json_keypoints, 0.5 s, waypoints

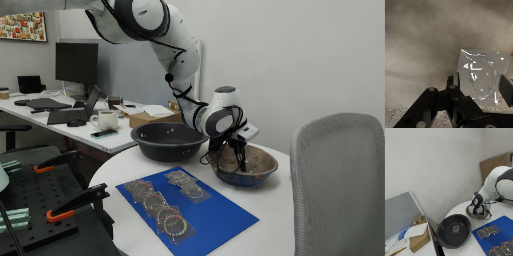R 793 -27 34, 40 -2 -92, 68 68 28, 54. Camera 82 -538 447, 62 73 -30, 77 -63 5
{"arm": {"points": [745.2, -24.9, 144.0, 768.3, -52.6, 23.7, 818.4, -2.2, 44.4]}}

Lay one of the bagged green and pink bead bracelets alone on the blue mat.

{"arm": {"points": [746.6, -29.6, 144.6, 760.5, -68.0, 19.5, 831.7, 7.1, 51.1]}}
